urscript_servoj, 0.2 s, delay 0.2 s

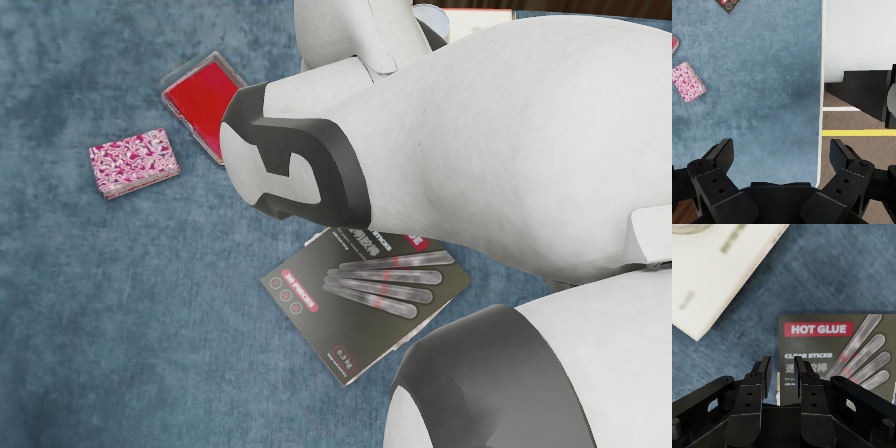R joints 11 32 8 -112 -9 139 26, 566 -57 52, -6 -5 -100, -72 -69 7, 22. L joints -1 -41 0 -153 0 113 46, 336 243 320, 3 0 -100, -100 3 -3, 85. Camera 163 -74 845, 41 4 -91, 10 -100 0
servoj([0.1934, 0.5520, 0.1460, -1.9621, -0.1601, 2.4317, 0.4620]) # right
rq_move(189) # right
servoj([-0.0176, -0.7179, 0.0026, -2.6702, 0.0001, 1.9788, 0.7947]) # left
rq_move(0) # left

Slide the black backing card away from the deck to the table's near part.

servoj([0.1933, 0.5678, 0.1450, -1.9516, -0.1679, 2.4389, 0.4601]) # right
rq_move(190) # right
